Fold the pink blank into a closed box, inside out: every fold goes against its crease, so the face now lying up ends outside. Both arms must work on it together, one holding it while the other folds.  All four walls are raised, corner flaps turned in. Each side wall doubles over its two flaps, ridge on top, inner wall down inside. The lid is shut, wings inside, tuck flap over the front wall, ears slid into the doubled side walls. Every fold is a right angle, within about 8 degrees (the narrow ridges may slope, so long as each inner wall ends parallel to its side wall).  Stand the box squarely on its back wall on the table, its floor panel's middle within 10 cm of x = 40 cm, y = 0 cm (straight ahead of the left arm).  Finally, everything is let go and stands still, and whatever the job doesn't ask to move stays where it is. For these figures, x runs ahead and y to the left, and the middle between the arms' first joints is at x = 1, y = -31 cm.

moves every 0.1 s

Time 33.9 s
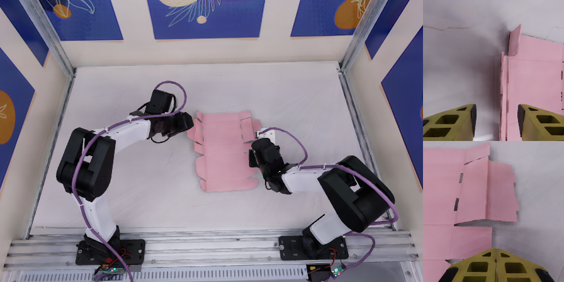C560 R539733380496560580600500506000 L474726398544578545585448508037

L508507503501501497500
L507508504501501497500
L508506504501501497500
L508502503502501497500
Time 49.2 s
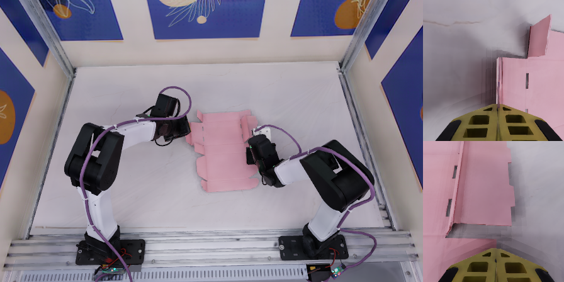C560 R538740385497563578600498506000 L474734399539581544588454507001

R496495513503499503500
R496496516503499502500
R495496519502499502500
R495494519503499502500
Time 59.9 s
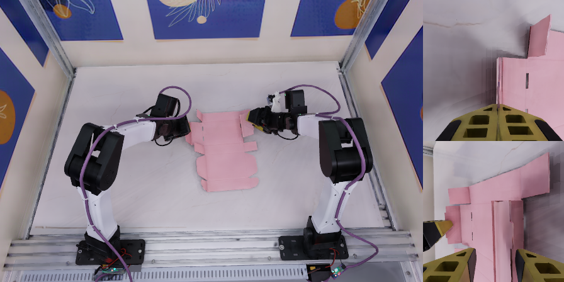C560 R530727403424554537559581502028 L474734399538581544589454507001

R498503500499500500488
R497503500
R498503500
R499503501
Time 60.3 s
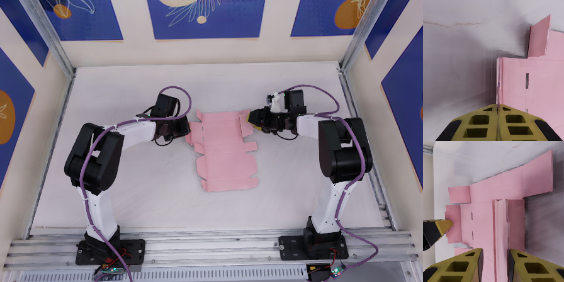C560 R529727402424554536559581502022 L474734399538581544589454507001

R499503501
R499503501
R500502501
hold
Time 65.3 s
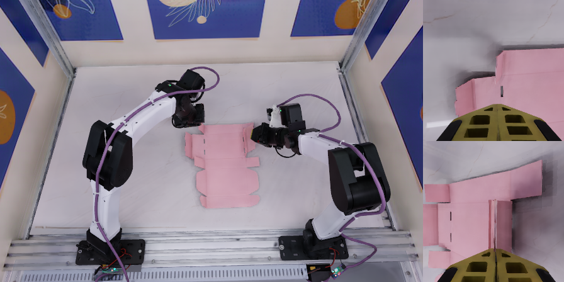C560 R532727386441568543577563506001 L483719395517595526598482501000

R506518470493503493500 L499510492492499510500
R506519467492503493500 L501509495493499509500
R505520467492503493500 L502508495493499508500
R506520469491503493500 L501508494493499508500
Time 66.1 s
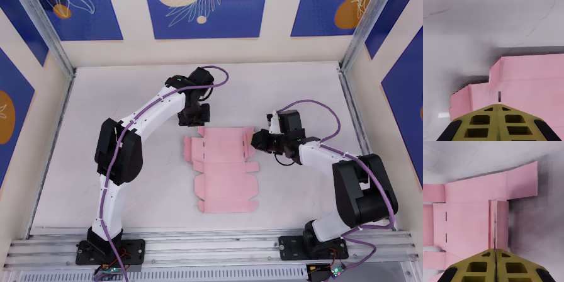C560 R531726381445569547580559506001 L486718395511597521599489500000

R506523470489502495500 L499509495495498506500
R506523472488502495500 L497509495495498505500
R506523474488502495500 L496509494496498505500
R506523474488501495500 L497509495496498504500
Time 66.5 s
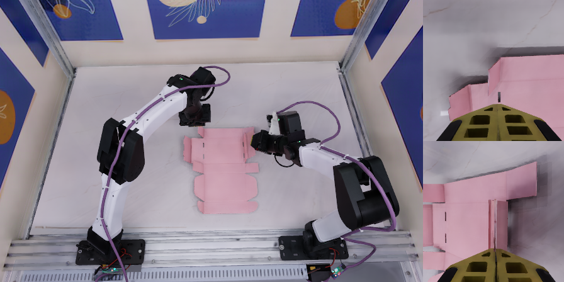C560 R531726380446569547581559506001 L486719394509598520600491499000

R506523474488501495500 L498509496496498504500
R506523474488501495500 L498508496497498503500
R506522475489501496500 L499505497498498502500
R505522477489501496500 L499501498
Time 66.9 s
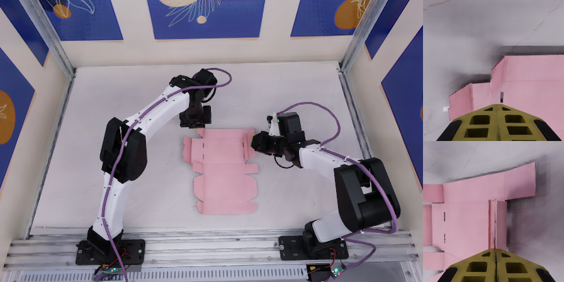C560 R532726379447570548581558505001 L485721393506598517600494501000

R505522478489500496500 L499500499
R504521479489500496500
R504521479489500497500
R504521479489500497500
R504518482489500497500
R504515486489499496500
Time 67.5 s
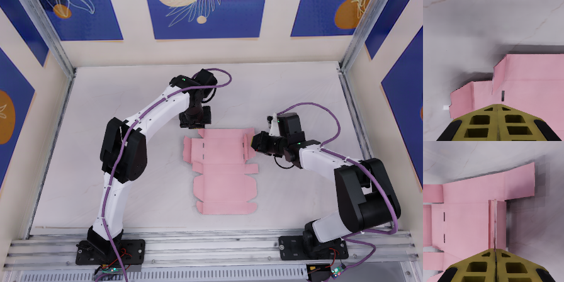C560 R532726379447570548581558504001 L485721393506598517600494502000

R503511489489499496500
R503508493489499497500
R502503498491499497500
R500495506495499498500
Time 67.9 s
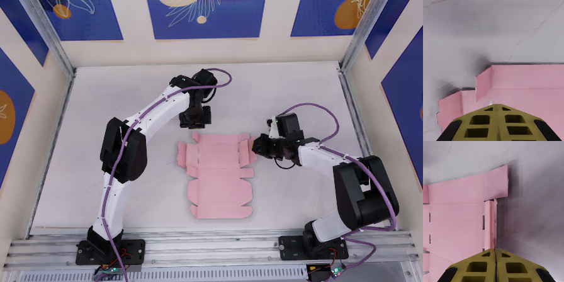C560 R533730376450576541583555498001 L485721393506598517600494502000

R504492510
R508492512
R512496510
R510496509
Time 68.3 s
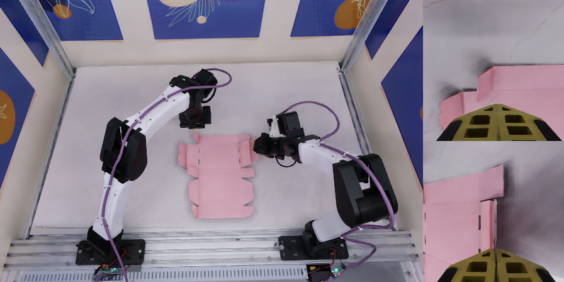C560 R535730377451578540584554498001 L485721393506598517600494502000

R507497508
R504499505501499503500
R505501504501499503500
R505503503501499503500
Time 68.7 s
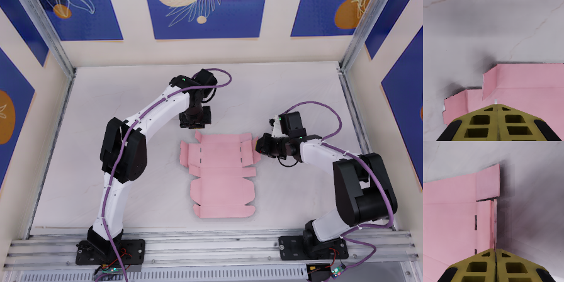C560 R537732377452579539585553498001 L485721393506598517600494502000

R505503504502499503500
R503501505503499504500
R501496508504499504500
R499493510505499504500
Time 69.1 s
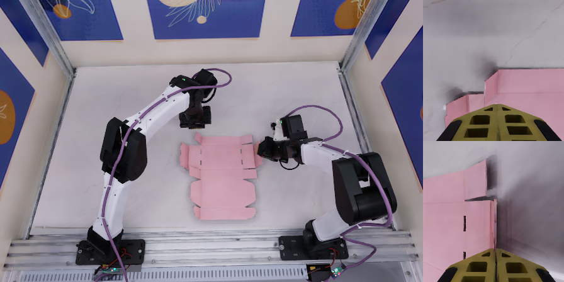C560 R538735375453580537585552496001 L485721393506598517600494502000

R498491512505499504500
R498491512505499504500
R498491512505499504500
R499491511505500504500
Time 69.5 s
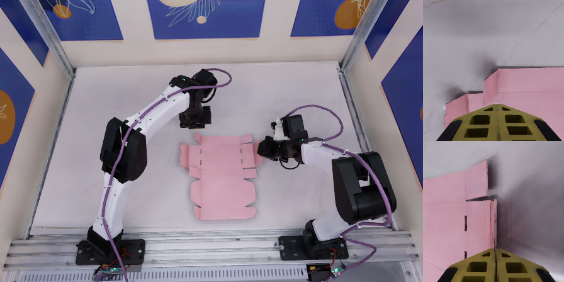C560 R538734376451579538584554497001 L485721393506598517600494502000

R499492509504500503500
R499494507503500502500
R499496504
R499497503
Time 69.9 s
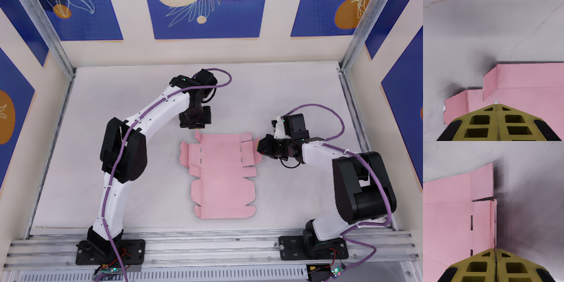C560 R538733377449576540583556499001 L485721393506598517600494502000

R500498502
R500498502
R500498502
R500498502
R500498501
hold
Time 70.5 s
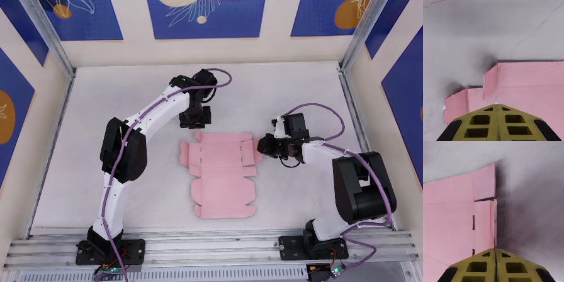C560 R537732378449576541583556499001 L485721393506598517600494502000

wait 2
L502513503
L504526507
L507538510
L508549512
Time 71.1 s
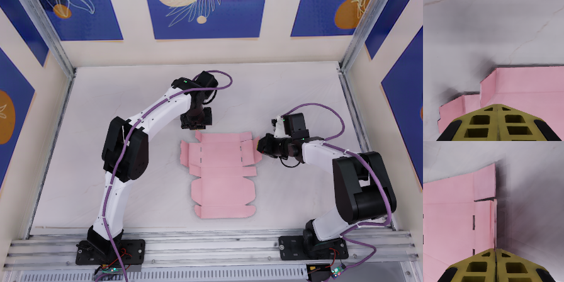C560 R537732378449576541583556500001 L486726395505598517600494502000

L506539509
L504523506
L495512505
L486511504
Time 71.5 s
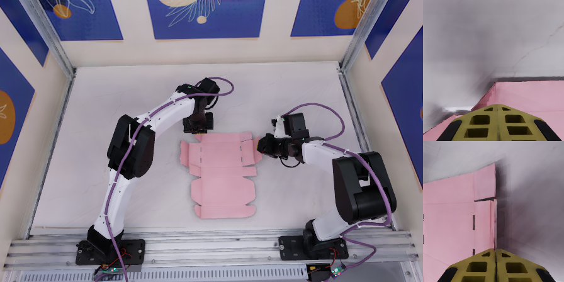C560 R537732378449576541583556500001 L486735395504599515600495502000

L480518502
L478515505
L487502510504501497500
L493495511505501497500
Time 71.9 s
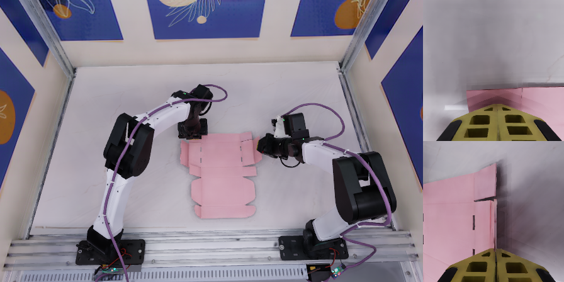C560 R537732378449576541583556500001 L481741394504599514600496502000

L503483497504501498500
L511470485503500499500
L511471470503500499500
L509474459503500499500
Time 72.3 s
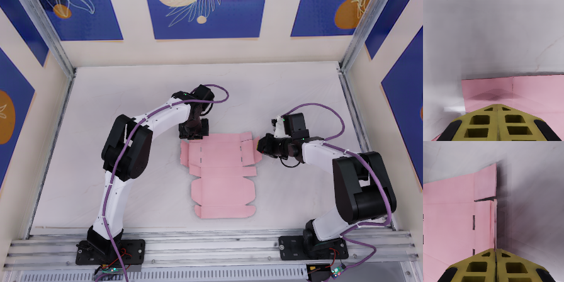C560 R537732378449576541583556500001 L483738390505599514600495500000

L504481452
L502487457503498499500
L502490462505497498500
L503490463505496497500
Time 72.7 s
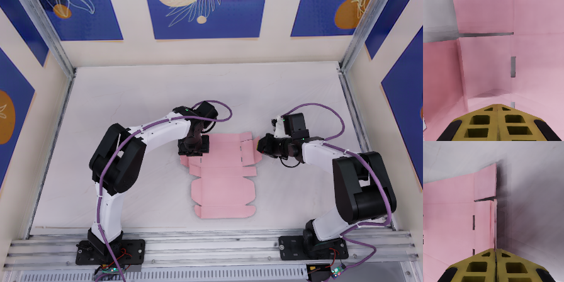C560 R537732378449576541583556499001 L483737373503599511600498498000

L505489464506496497500
L506488465506496496500
L505490464506496497500
L499495478505496497500
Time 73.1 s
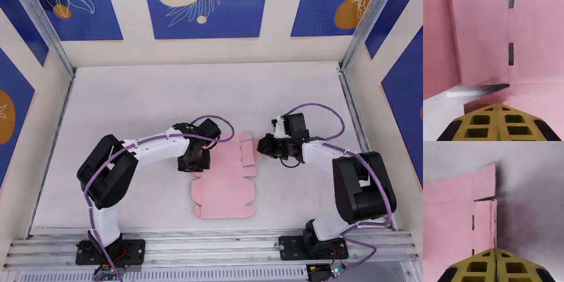C560 R538732378449576540583556499001 L484736359503599512600497498000

L494501492505496497500
L490506503505496497500
L489509506505497497500
L492502509505497497500
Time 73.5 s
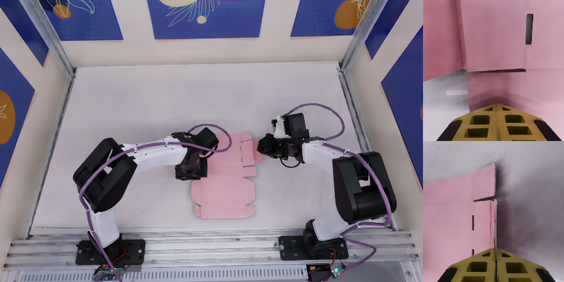C560 R538732378449576540583556499001 L481741355503599512600497499000

L497496510506498497500
L509481499505498497500
L519468489504498498500
L517470481504498498500
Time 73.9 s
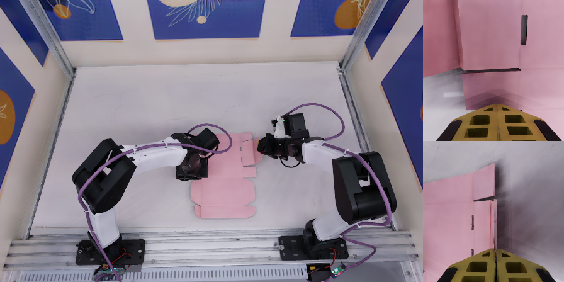C560 R538733378449576540583556499001 L484739354505599514600495500000

L514474478504498498500
L501484478503497499500
L493492481501496501500
L490497482500496502500
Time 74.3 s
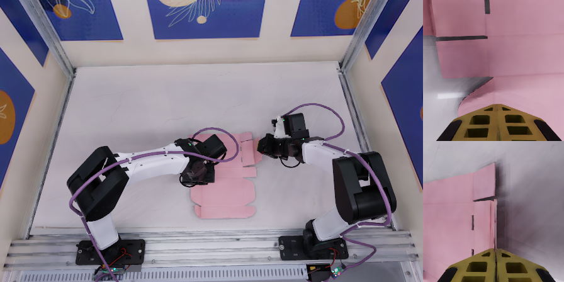C560 R538733378449576540583556499001 L488735349507598516600493499000

L492497485501497502500
L493495487501497502500
L494494488
L494494488
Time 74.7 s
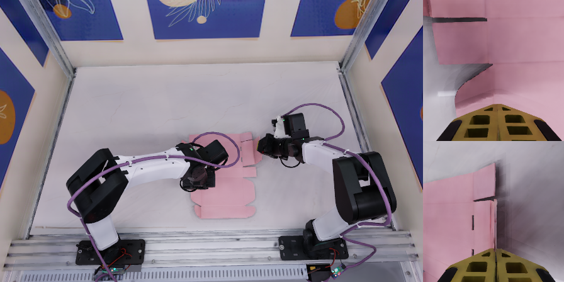C560 R538732378449576540583556499001 L488735345507598516600493500000

L492495487
L492495490
L492494494
L492494497
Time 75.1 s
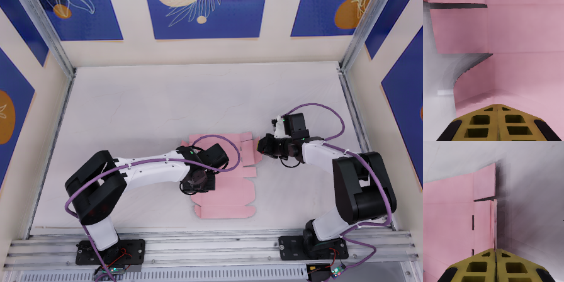C560 R538732378449576540583556499001 L488735343506598516600493500000

L492494497
L492494497
L492494497
L493495497
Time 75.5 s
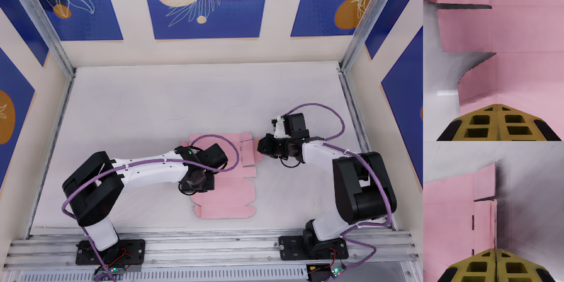C560 R538732378449576540583556499001 L487734343506598517600493501000

L495498498
L497500498
L498501498
hold
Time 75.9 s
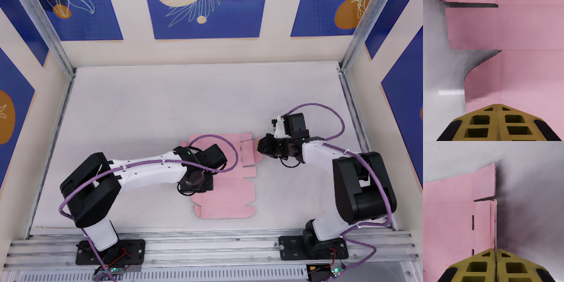C560 R538732378449576540583556499001 L486734342505598517600494502000

hold
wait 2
L495505500
L490510500
L488514501
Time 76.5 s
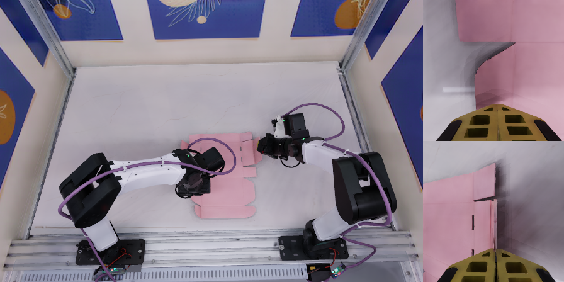C560 R538732378449576540583556499001 L483736340502599515600498502000

L493514505502501497500
L501508510503501495500
L506502513504501494500
L518486509504501494500
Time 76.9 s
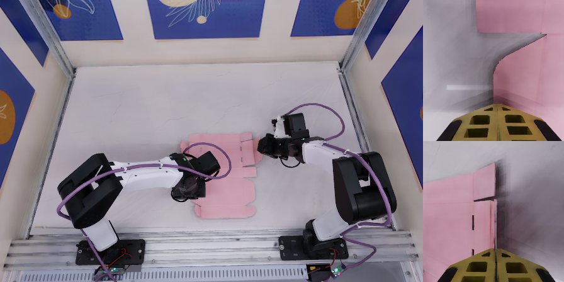C560 R538732378449576540583556499001 L480740339500599514600499502000

L526475503503501494500
L526476489503501495500
L522481474503501495500
L510490475
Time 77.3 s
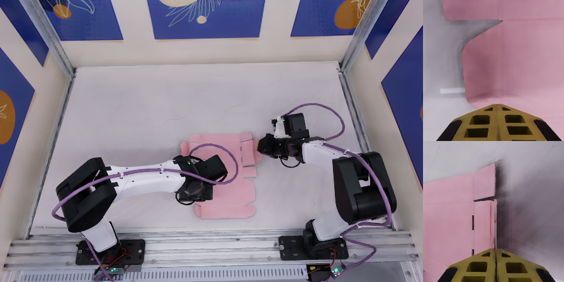C560 R538732378449576540583556499001 L486735336505598517600495499000

L503498472
L499503469500496501500
L499504476500496501500
L495505485
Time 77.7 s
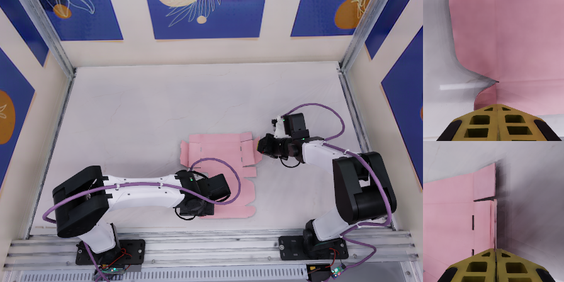C560 R538732378449576540583556499001 L487735324506598517600495498000

L489506499500496499500
L486510503500497499500
L490512506501497498500
L499508508502498496500
